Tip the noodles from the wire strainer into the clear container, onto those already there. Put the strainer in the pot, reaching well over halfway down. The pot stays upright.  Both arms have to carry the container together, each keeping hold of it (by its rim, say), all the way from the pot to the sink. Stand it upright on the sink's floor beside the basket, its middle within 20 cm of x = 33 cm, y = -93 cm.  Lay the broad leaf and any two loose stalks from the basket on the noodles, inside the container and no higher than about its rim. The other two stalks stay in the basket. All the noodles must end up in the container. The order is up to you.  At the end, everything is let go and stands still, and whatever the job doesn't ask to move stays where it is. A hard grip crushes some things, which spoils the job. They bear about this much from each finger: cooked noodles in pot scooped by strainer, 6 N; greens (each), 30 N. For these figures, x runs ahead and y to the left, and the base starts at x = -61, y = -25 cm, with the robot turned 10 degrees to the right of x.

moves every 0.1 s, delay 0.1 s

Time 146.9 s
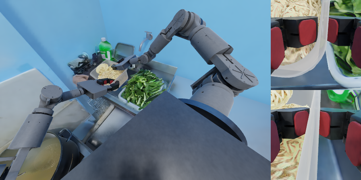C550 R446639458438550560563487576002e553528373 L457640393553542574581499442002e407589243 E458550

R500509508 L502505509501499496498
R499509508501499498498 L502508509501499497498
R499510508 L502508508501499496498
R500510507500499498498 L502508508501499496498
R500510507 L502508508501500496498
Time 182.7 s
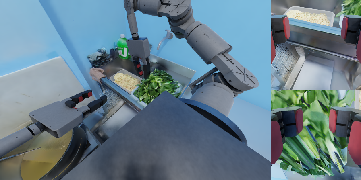C549 R518619394524596488438525575078e543513363 L436616337538542582591501458106e394620200 E458550

R496486501500500500511
R497490500
R499496500
hold
hold
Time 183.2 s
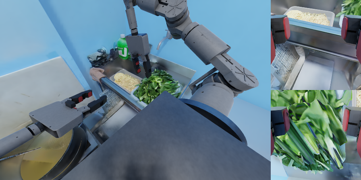C549 R517614394523596488438524575106e540514362 L436616337538542582591501458106e394620200 E458550

hold
R491504502500497503500e502499501
R468513507501493509500e509497504
R449516508502490515500e515496506
R457511506503492513500e515494504
R479504501501496506500e507497502
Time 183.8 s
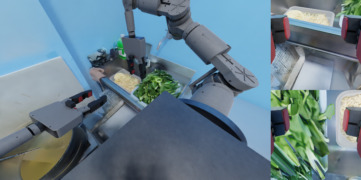C549 R501620397509599492427512567106e543513363 L436616337538542582591501458106e394620200 E458550

R496499502
hold
hold
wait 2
R499501500500502500500e500500500
R498504500500505500500e499501500
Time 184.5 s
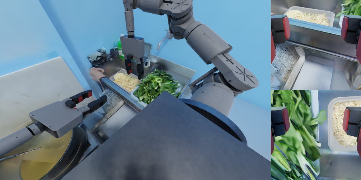C549 R500619396508599492427511567106e544513363 L436616337538542582591501458106e394620200 E458550

R497508501501510500500e498501500
R495511502501515500500e497502500
R494514503501519499500e494505500
R494518504501523499500e494506500
R493521505502526499500e495505500
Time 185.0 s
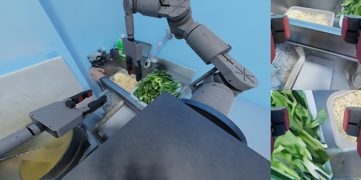C549 R498626398507599492451510587106e543514363 L436616337538542582591501458106e394620200 E458550

R493521507502528500500e495505500
R494523509502530500500e495506500
R495522512503532500500e495507500
R496522513503532500500e495508500
R496521515503531500500e494509501
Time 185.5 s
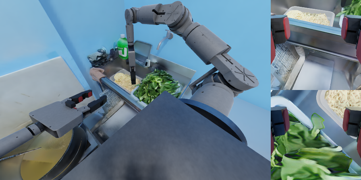C549 R496638404503600494506506600106e540518363 L436616337538542582591501458106e394620200 E458550

R498520517502531500500e494510501
R499518518503529501500e495509501
R499515517503526501500e497505500
R501513517503523500500e497507501
R501511514502519501500e498506501
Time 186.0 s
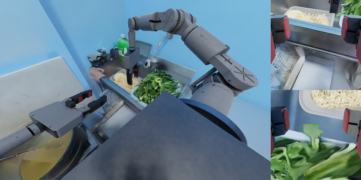C549 R495647411501600498551502586106e538521364 L436616337538542582591501458106e394620200 E458550

R502508511501514501500e499503501
R500503506501507500500e499502500
R500501502e500500500
hold
hold
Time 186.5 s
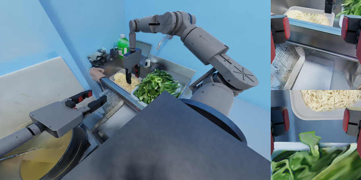C549 R495649415500600500564500577106e537523364 L436616337538542582591501458106e394620200 E458550

hold
hold
R500499499500499500500e502497500
R502496496500495500500e504492498
R503491491500490500500e505485495
R505487484499485500500e508479492
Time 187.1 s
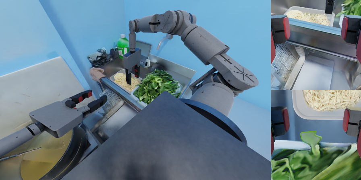C549 R496648413500600499558500581106e539519363 L436616337538542582591501458106e394620200 E458550

R506484480499480501500e511474490
R508483476499476501500e514470487
R509480471500472500500e517467484
R511479466500469500500e519467482
R512479462500467501500e522466479
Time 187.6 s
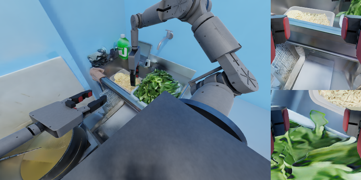C549 R501639398501600498515502599106e546505356 L436616337538542582591501458106e394620200 E458550

R513480460500466501500e523467477
R514481459500464501500e524470475
R514483459501465501500e525472474
R516487459501466501500e525475475
R516488461501467501500e525479476
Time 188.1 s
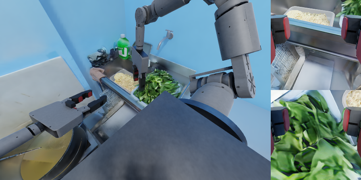C549 R509631376501600497453503588106e558490344 L436616337538542582591501458106e394620200 E458550

R515489465501470501500e523482477
R514493470501474500500e519487480
R511495475501479500500e517490483
R508497481501484501500e513493487
R505498489501490501500e509495492
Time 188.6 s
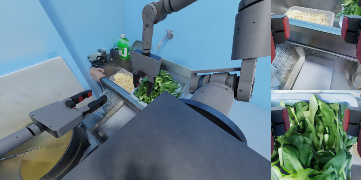C549 R516627361500600498420501560106e567483334 L437616337538542582591501458106e394620200 E458550

R501498496501496500500e503498497
hold
hold
hold
hold
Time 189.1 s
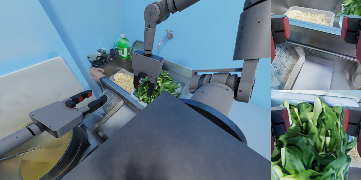C549 R517627360500600499418501558106e569482333 L437616337538542582591501458106e394620200 E458550

R500506500500502500481
R500512500500505500481
R499512500500505500508
R499512500500504500491
R499514500500504500482
R500514500500504500506
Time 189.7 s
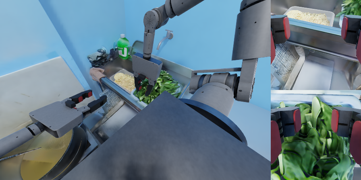C549 R516633360500600500423500564067e566483335 L437616337538542582591501458106e394620200 E458550

R500514500500503500496
R499514500500502500485
R499513500500502500508
R500513500
R500514500500500500490
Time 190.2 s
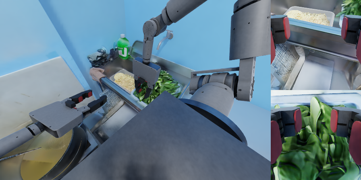C549 R516641360500600499426500568056e563485337 L437616337538542582591501458106e394620200 E458550

R500512500
R500511500500500500512
R500513500500500500494
R500508499
R500506499500500500513
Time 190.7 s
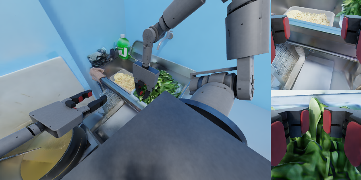C549 R516647360500600499426501568045e560487340 L436616337538542582591501458106e394620200 E458550

R500507500
R499507500
R499507500500500500512
R500504500500499500460
R500501500500499500460
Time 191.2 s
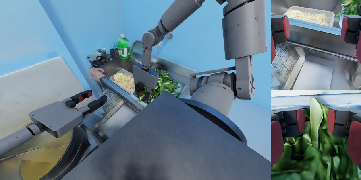C549 R516650360499600499426500568025e559488341 L436616337538542582591501458106e394620200 E458550

R500500500500500500485
hold
hold
hold
R500494499
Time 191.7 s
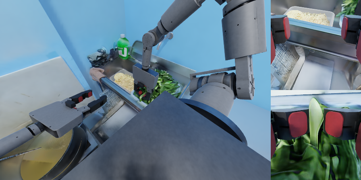C549 R516650360500600499426500568002e559488341 L436616337538542582591501458106e394620200 E458550

R500488500
R500489500
R500489500
R500487500
R499486500
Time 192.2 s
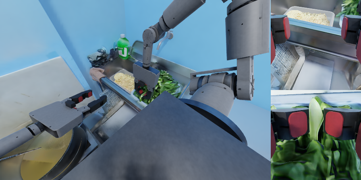C549 R517645360501600499426501567002e561486339 L436616337538542582591501458106e394620200 E458550

R500486500
R500485500
R500489500
R500489500
R499487500
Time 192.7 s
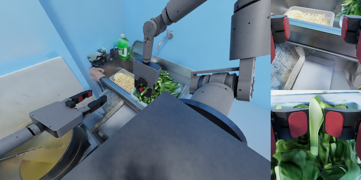C549 R517638360501600499426501567002e564484336 L436616337538542582591501458106e394620200 E458550

R499485500
R500486500
R500486500
R500485500
R500485500
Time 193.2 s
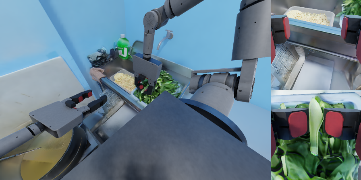C549 R517631360501600499426501567002e566483333 L437616337538542582591501458106e394620200 E458550

R500487500
R500494499
hold
hold
hold
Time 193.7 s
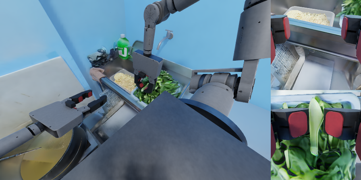C549 R517627360501600499426501567002e567484335 L437616337538542582591501458106e394620200 E458550

R482507512498509505498e498505513
R449523546496529515498e493520539
R439536582496545519498e492532555
R463533579497538514498e494530546
R488517538499517506498e497514520
R499504508500504501498
